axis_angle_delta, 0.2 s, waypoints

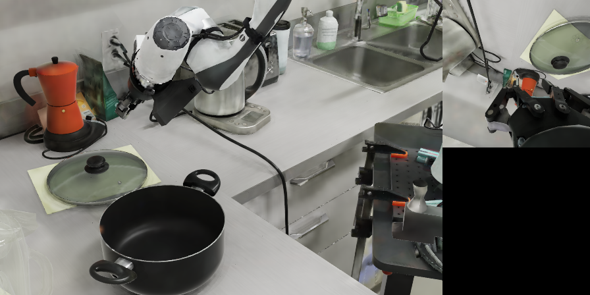R 768 -2 177, 48 -48 -73, 40 87 -31, 62. Camera 276 1111 751, 21 -84 -50, -97 -24 0

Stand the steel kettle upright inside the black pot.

position: -3.6 -2.3 1.2; rotation: -0.99 0.09 -0.09 4.8; gripper: 6.1
